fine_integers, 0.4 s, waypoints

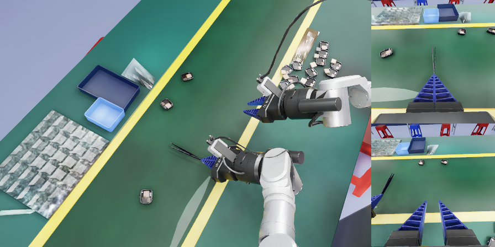R 438 -211 99, 79 0 -62, 0 -100 0, 34. L 486 4 33, 81 0 -59, 1 -100 0, 2. Camera 343 367 925, 25 -44 -86, -87 -50 0
43780,-21079,9932,-28242,45,-13756,3376,48627,392,3270,28011,127,14211,170

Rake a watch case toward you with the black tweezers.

43784,-21077,9939,-28240,47,-13755,3464,48469,298,1771,28057,-95,14296,0
